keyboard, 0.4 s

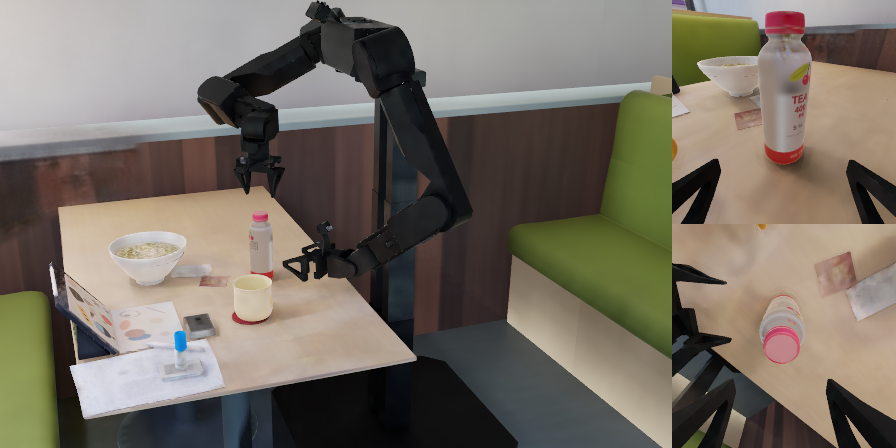R -197 634 1983, 0 100 0, -93 0 37, 71. L -103 798 1931, -89 7 44, 45 0 90, 98. Base. Camera 879, 0 34 94, 100 0 0

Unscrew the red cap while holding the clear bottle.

R> a8 f4 s5 k1 j1 x1 L> a16 r2 w6
